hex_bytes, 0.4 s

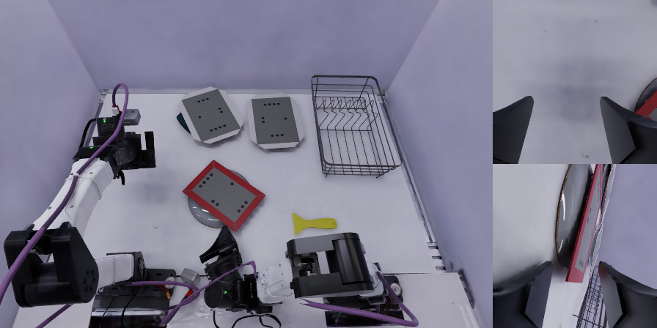R -55 814 253, -43 28 86, -11 -96 26, 50. L -313 723 456, -4 77 64, 100 0 6, 74. Camera 855, 1 85 52, 100 -1 0

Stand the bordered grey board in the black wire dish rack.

7FB7FE7FF8008008006F9800800800800800800272
